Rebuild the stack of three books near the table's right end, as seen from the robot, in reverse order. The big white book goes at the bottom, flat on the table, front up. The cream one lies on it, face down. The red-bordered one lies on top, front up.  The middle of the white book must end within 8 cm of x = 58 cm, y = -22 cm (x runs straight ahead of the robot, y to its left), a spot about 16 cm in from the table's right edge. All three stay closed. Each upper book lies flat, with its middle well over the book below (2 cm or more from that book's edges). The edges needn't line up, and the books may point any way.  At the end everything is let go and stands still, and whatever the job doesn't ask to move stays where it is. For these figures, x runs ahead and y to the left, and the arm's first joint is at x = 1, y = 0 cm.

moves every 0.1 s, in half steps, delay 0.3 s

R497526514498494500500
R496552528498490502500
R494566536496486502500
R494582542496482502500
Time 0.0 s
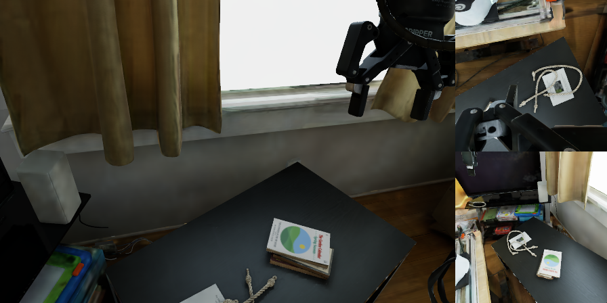C538 R553553327496594467402490484087e620479249

R495588548496480502500
R495592552496480502500
R498568540496484502500
R500568540496484502500
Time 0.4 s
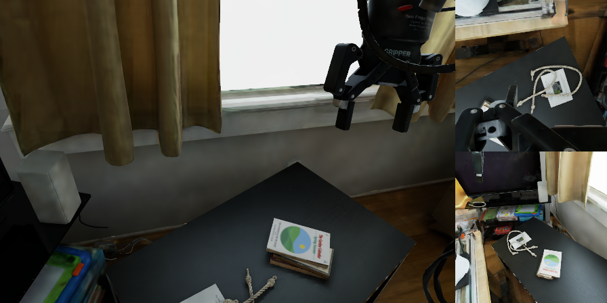C538 R552562331496594466403489479087e617477254

R498570542498482504500
R499578548498480504500
R500562538498484504500
R500568540498482502500
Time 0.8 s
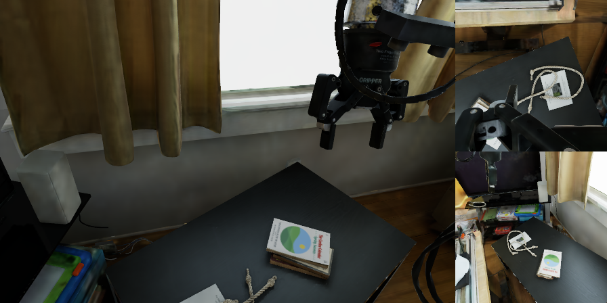C538 R551574337498593463405487471087e612473265

R498572544498482504500
R495578550498478504500
R496560540498484502500
R494564544498482502500
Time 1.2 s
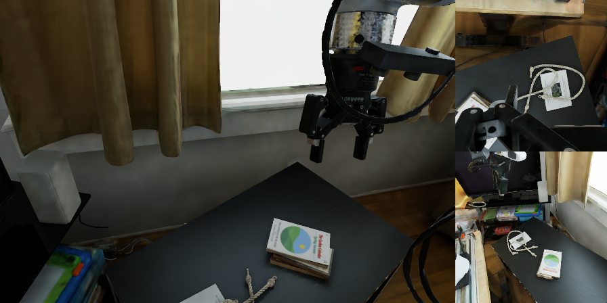C538 R550585342499593462408484464087e608472274

R493568548498480504500
R491576555498478504500
R494560544498482504500
R495566548496482504494
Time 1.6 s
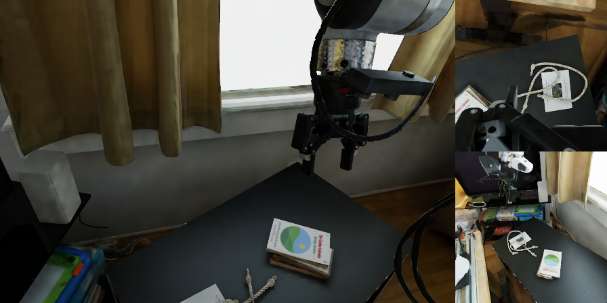C538 R550595347500592461411482457087e603472284

R493570550496480504494
R493580556498478504500
R495562546498482502500
R495568548498480504500
